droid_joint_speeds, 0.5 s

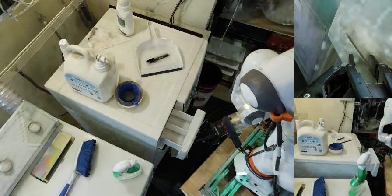R joints 28 24 -50 -171 95 97 -30, 251 90 25, 36 82 -44, 91 -21 34, 30. Camera 222 453 969, 35 -30 -89, -65 -76 0

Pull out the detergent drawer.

[0.20, -0.38, -0.42, 0.00, -0.37, 0.24, 0.29, 0.66]
